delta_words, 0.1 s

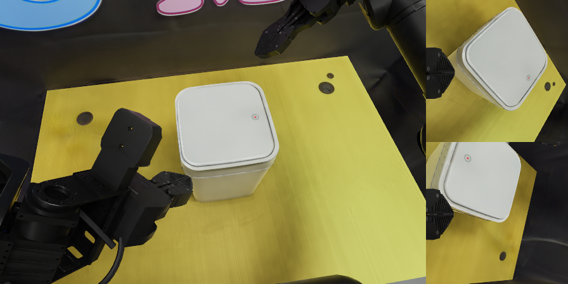R 111 429 458, -66 71 -25, -41 -7 91, 0. L -52 433 148, 33 83 46, 81 0 -58, 0. Camera 788, 0 88 47, 100 0 0

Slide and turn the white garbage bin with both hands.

done
